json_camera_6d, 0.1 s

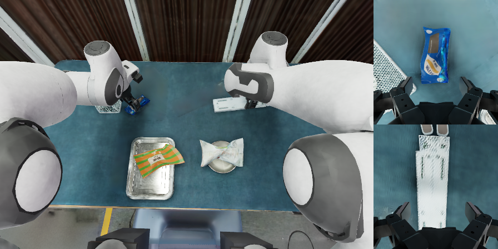R 245 -113 858, 1 38 92, 14 91 -38, 85. L -244 -87 857, 1 38 92, 80 56 -24, 73. Camera 831, 0 -36 -93
{"right": {"position": [0.245, -0.113, 0.858], "rotation": [0.990, -0.133, 0.042, 0.139, 0.914, -0.380], "gripper": 0.085}, "left": {"position": [-0.244, -0.087, 0.857], "rotation": [0.605, -0.738, 0.300, 0.796, 0.557, -0.236], "gripper": 0.073}}

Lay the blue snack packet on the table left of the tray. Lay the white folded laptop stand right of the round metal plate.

{"right": {"position": [0.245, -0.110, 0.891], "rotation": [0.990, -0.134, 0.039, 0.139, 0.920, -0.368], "gripper": 0.085}, "left": {"position": [-0.241, -0.084, 0.887], "rotation": [0.617, -0.733, 0.288, 0.787, 0.570, -0.236], "gripper": 0.073}}
